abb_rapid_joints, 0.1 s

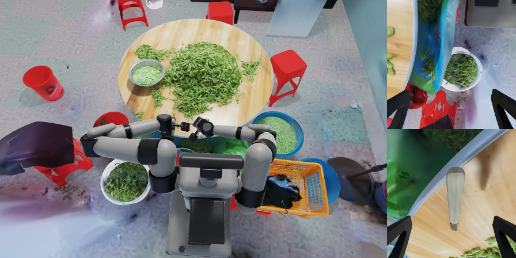R joints -44 19 -81 -93 -60 29 -78, 419 -3 46, 25 -23 -94, 65 76 -1, 89. L joints -54 74 -74 -141 -6 59 -58, 306 197 184, -1 2 -100, -100 -5 0, 89. Camera -199 39 1219, 47 3 -88, 6 -100 0
T_ROB_R: MoveAbsJ [-43.6,19.4,-81.4,-93.0,-59.6,28.7,-78.1], vmax, fine, tool0;
T_ROB_R: g_MoveTo 88.9;
T_ROB_L: MoveAbsJ [-53.7,73.8,-73.5,-140.5,-6.0,59.2,-57.7], vmax, fine, tool0;
T_ROB_L: g_MoveTo 88.9;

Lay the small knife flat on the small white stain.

T_ROB_R: MoveAbsJ [-43.6,19.4,-81.4,-93.0,-59.7,28.7,-78.0], vmax, fine, tool0;
T_ROB_R: g_MoveTo 86.7;
